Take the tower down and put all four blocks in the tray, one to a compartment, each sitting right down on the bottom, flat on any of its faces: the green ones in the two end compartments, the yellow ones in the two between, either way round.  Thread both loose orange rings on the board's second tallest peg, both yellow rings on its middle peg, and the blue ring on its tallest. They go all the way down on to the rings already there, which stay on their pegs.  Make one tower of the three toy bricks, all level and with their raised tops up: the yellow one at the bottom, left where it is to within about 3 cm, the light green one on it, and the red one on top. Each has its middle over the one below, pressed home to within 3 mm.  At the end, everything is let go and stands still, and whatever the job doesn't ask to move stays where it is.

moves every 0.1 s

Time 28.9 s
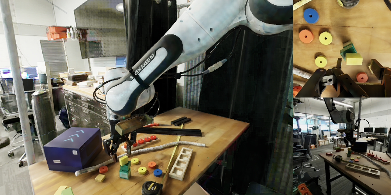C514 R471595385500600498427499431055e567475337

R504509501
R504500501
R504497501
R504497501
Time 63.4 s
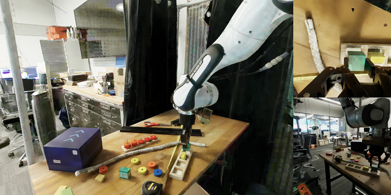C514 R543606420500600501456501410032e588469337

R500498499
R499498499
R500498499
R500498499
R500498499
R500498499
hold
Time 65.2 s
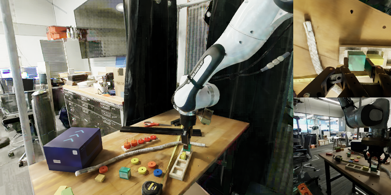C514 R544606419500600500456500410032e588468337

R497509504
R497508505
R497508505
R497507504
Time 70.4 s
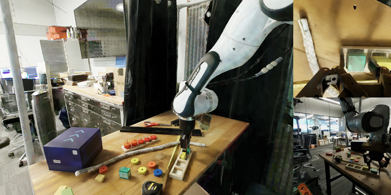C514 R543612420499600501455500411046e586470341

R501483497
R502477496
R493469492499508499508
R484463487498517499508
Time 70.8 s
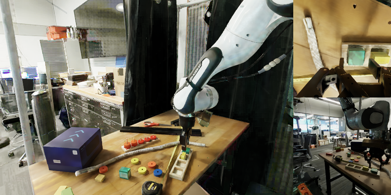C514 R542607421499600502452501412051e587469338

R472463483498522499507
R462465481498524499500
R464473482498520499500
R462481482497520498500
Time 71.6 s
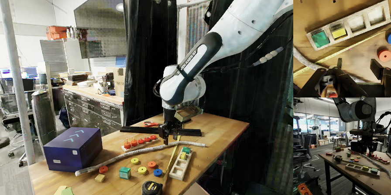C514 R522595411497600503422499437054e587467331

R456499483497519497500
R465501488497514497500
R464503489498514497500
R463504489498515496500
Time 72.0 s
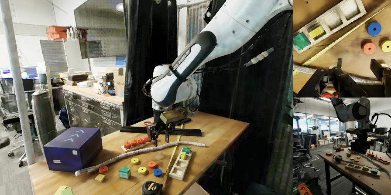C514 R510594407496600502414498450054e584468332

R457504487498517496500
R464503489498514496500
R462503488498514496500
R461503488498515496500
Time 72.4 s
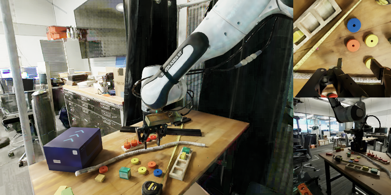C514 R499594402496600502407497463054e580469333

R457503487498517496500
R464504489498514496500
R462504489498514496500
R461505488499516496500
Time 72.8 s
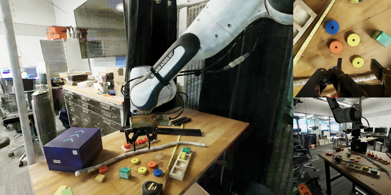C514 R488594398496600501403497476054e576471335

R456504487499517496500
R463504489499514495500
R462505488499514495500
R460505489499516495500
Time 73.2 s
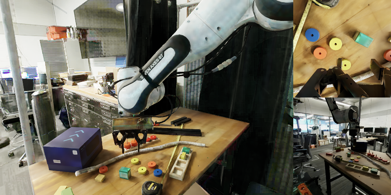C514 R478594394496600501401497489054e571473336

R456505487499518496500
R464506491499514496500
R463507490499515496500
R462509490499517495500
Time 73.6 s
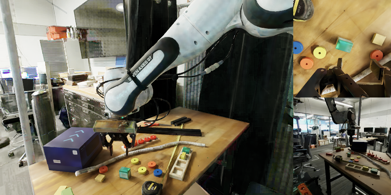C514 R466594389496600500400496505054e565476338

R460509490499518495500
R470509493500513495500
R473510496500511495500
R478511498501510495500
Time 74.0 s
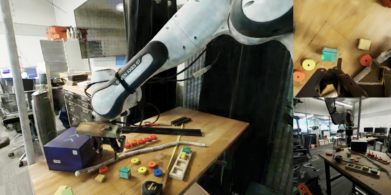C514 R457595385496600499402496518054e559480339

R479511499501510495500
R481511498501509495500
R483510498501508495500
R486509499501507495500
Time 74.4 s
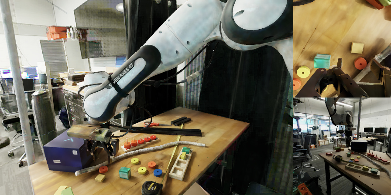C514 R451597384496600499403496525054e555483340

R489508500501506495500
R490508501501505495500
R491508501501505495500
R491508500501505495500
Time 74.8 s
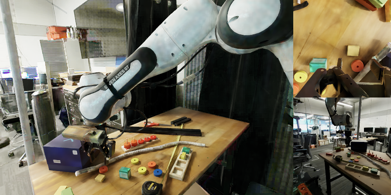C514 R448597383496600499404497529054e553485340

R493508501501504495500
R496507501501503495500
R498506502502502495500
R500506503502502495500
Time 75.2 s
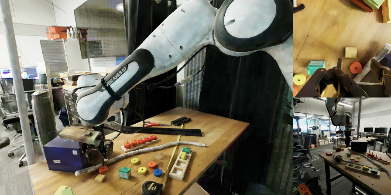C514 R447598382496600499405497531054e552486340

R501505503502502495500
R501505503501502495500
R500505502501501496500
R499504502
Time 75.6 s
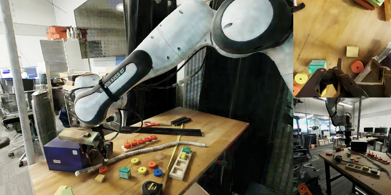C514 R447599383499600500405500532054e551487340

R499503501
hold
hold
R501498500
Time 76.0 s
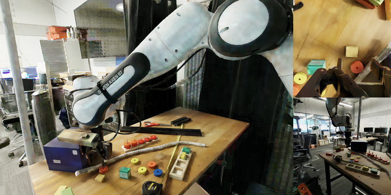C514 R446600383501600500405501532054e549488340

R501498500
R501498499
R502499499
R502499499
R502499499
R502499499
R502499499
R502499499
R502499499
R502499499
R502499499
R502499499
R502499499
R502500499
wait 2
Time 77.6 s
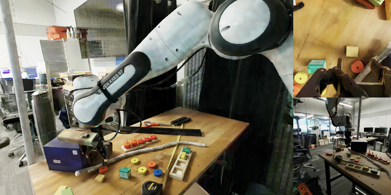C514 R447599383501600500405501532054e550487340

hold
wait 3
R498516501e495506503
R498546501e486517508
R498562501e481524511
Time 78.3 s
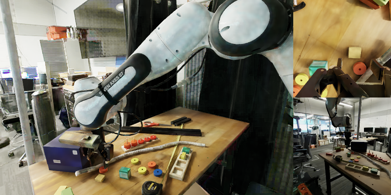C514 R448603382502600500405502532054e549488340

R495556502e482523510
R493539505
R491519506
R491505507
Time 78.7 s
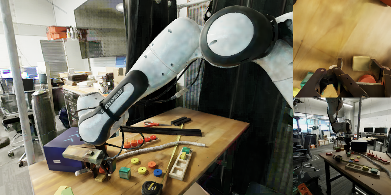C514 R449615381502600498405503532054e546492342

R491502507502501502500
R491502506
R492502506
R494503504
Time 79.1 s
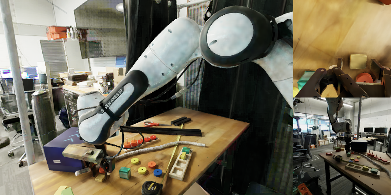C514 R448614383501600500405501532054e546492343

R495504502
R496505501
R498504500
R499502499
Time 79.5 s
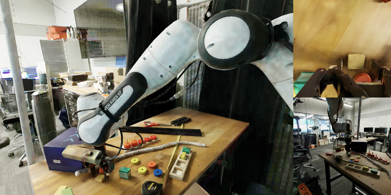C514 R447615383500600500406500533054e545493343

hold
R500498499
R500498499
hold
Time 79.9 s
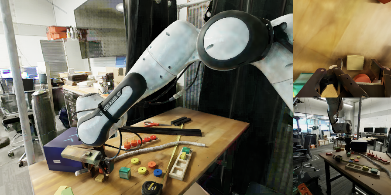C514 R446615383500600500406500533054e545494343

R502499500
R502499500
R502499500
R502499499
R502499499
R502499499
R502499499
R502499499
R502499499
R502499499
R502499499500499500460
R502499499500499500460
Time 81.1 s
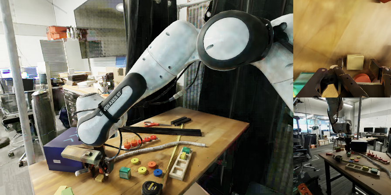C514 R446615383500600500406500533052e545494343

R502499499500499500460
R502499499500499500460
R502499499500499500467
R501499499500499500468
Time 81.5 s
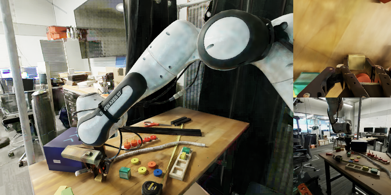C514 R447615383500600500406500533032e545493343

R501500499500499500468
R500500499500499500468
hold
hold
hold
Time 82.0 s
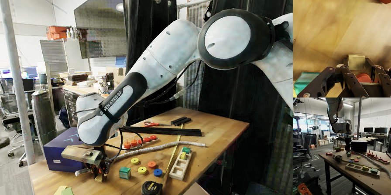C514 R447615383501600500405501532032e545493343

hold
R501494500
R502488499
R513475502500501500490
R525465504499502500490
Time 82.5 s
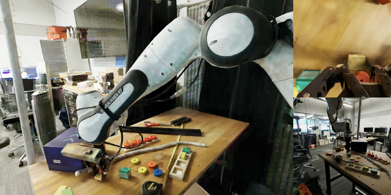C514 R447612383500600501405499532032e547491342

R539465506499503499490
R550469508499504499490
R555475507498504499490
R544484502498503499490
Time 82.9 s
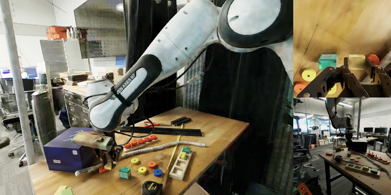C514 R459603387501600503406500534032e555483340

R543491501497503500490
R543495501497503501490
R546497504498503501490
R536498504498503502490
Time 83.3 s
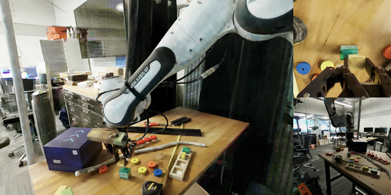C514 R471602388503600502407502536032e562478337

R537497505499503502490
R539497505499503503490
R544497506499503503490
R535497504498502503490
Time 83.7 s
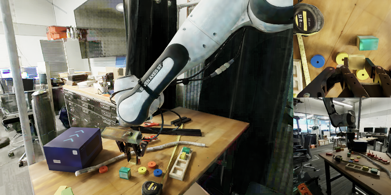C514 R482602390503600501407502538032e568474336

R536497505499502503490
R537496505499502503490
R542497506499503503490
R533497505499503503490
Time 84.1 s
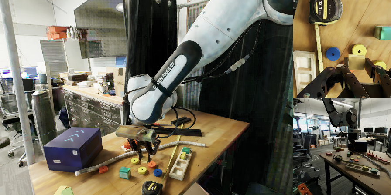C514 R493602391503600501408502539032e574471333

R535496506499503503490
R536496507499503503490
R541497508499503503490
R532497507500502503490
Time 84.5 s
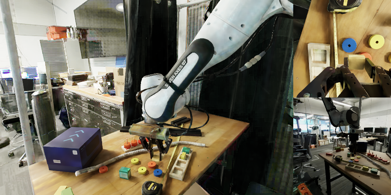C514 R507602394503600500409502541032e580468330

R534499507500502503490
R535500507500503503490
R538502508500503503490
R531501508500503503490
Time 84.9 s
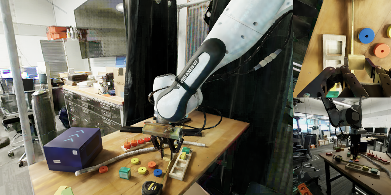C514 R518603395503600500409502542032e585467328

R527503507500502503490
R521504506500502503490
R517505506500502503490
R514505507500502503490
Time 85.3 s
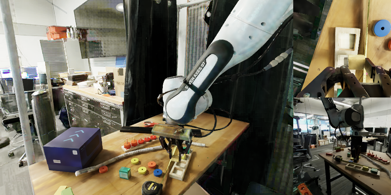C514 R526605396503600500410502543032e587466327

R511504507500502502490
R509502507
R507501507
R506501507501501503490
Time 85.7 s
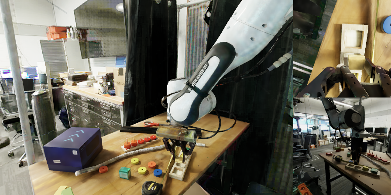C514 R530607396503600500410503543032e588466328

R506500508501501503490
R507500508501502502490
R504499507
R501498507
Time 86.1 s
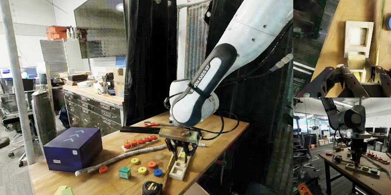C514 R532608397502600500410502544032e588466328

R499497507
R498497507
R498496507
R498497506
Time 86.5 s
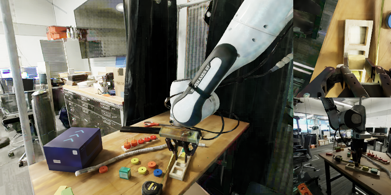C514 R532608397502600500410501544032e589466328

R498498504
R498499502
R498499501
hold
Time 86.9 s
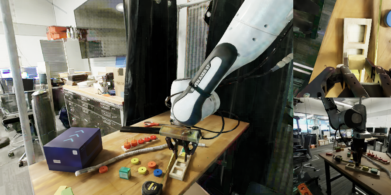C514 R532608398501600501411500545032e589466328

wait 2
R499503500
R499506500
R499507500
R499510500
R499513500
R499513500
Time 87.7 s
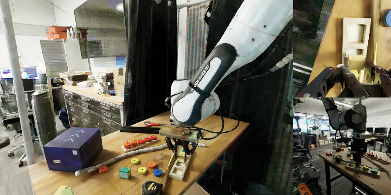C514 R532608398500600501411500545032e588466328

R500512499
R500510499
R500508499
R499507499
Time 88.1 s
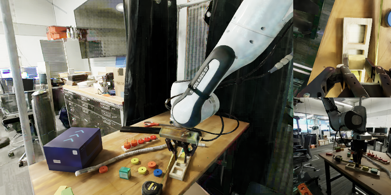C514 R532609398501600501411500545032e588466329

R499507499
R500507499
R500505499
R499503499
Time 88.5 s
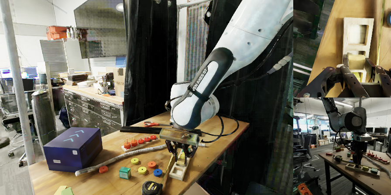C514 R532611398501600501411501545032e587467330

R499501500
hold
R499500500
hold
hold
hold
hold
R500501500
hold
hold
hold
R500501500
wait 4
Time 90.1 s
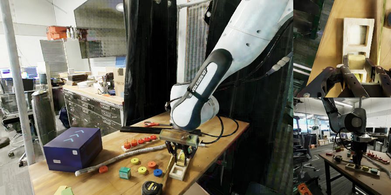C514 R532612398501600500411501545032e586467331

R500500500500500501514
R500500500500500501513
R500500500500499500513
R501500500500499500507
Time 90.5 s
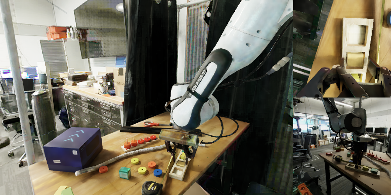C514 R532612398500600501411500545045e586467331

hold
hold
hold
hold
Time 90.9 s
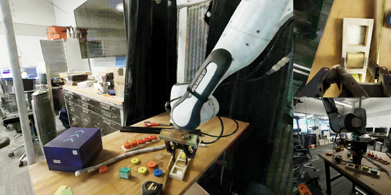C514 R532612398500600500410500545044e586467331

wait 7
R501494498
R502488497
R491475496500499500519
R480463494500498500519
R468460491499498499517
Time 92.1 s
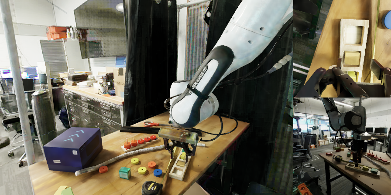C514 R529608398499600501410499543059e587467329

R459461489499498499508
R455466487498499499500
R466477489
R465485489498500498500
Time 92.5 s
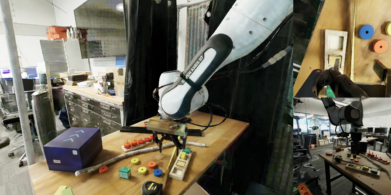C514 R518599396498600502408498539063e588466326

R463490489498500498500
R455492488498499497500
R463496490498500497500
R460498491498500497500
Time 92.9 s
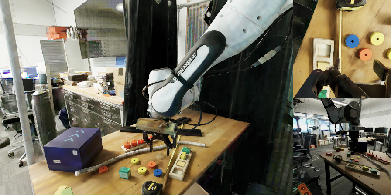C514 R507597393498600502407497536063e585467327

R458500492498500497500
R453500492498499497500
R462500493498500497500
R461502493498500497500
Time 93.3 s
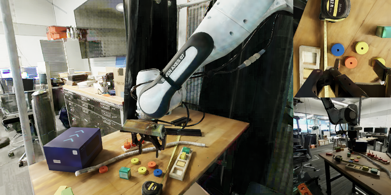C514 R496597391497600501406497533063e579468329

R459503493499500496500
R456503492499499496500
R462503493499500496500
R467505495500500496500
